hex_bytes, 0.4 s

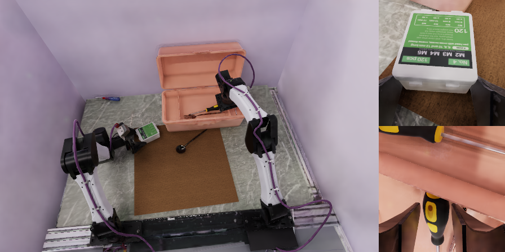R 147 845 674, 16 91 39, 26 34 -90, 39. L -271 921 537, 83 14 53, 54 0 -84, 81. Camera 946, -2 84 55, 100 2 0

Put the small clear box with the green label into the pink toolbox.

8037EF74880A7FE8018AF80080080080080080086A
